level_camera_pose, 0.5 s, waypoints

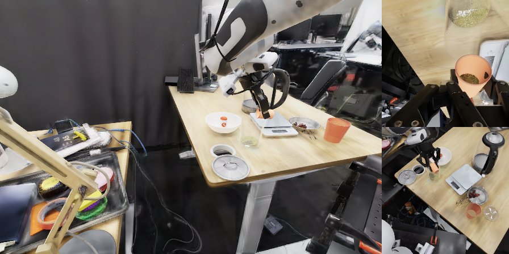R 260 274 601, 46 89 1, 3 -2 100, 38. Camera 411, 0 48 88, 100 1 0
R565568400546589501503498600038

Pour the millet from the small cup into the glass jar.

R564570402574567497504500600000
